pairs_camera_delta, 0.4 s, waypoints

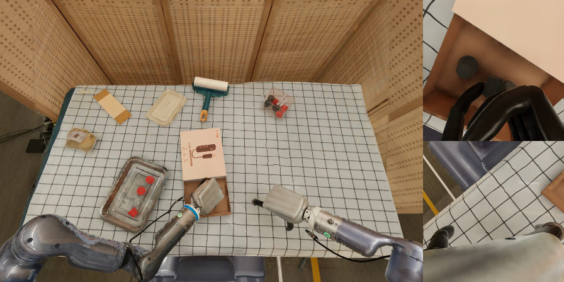R 190 233 605, -13 66 74, -77 -54 35, 106, tips -3 66 143, -4 160 140, -23 81 103, -33 82 79, -50 83 72. L -20 195 697, 3 41 91, 78 -57 23, 27, tips 15 93 116, 38 117 140, 35 78 87, 45 82 70, 57 85 57. Camera 748, 0 -37 -93

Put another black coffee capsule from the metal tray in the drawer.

R: position x=+0 y=+1 z=+0 rotation rx=+0.8 ry=+0.0 rz=-0.4 grip=+1 thumb thumb_x=+0 thumb_y=+0 thumb_z=+0 index index_x=+0 index_y=+0 index_z=+0 little little_x=+0 little_y=+0 little_z=+0 | L: position x=+0 y=+5 z=+7 rotation rx=-0.2 ry=+0.1 rz=+0.1 grip=+17 thumb thumb_x=+0 thumb_y=+0 thumb_z=+1 index index_x=+0 index_y=+0 index_z=+0
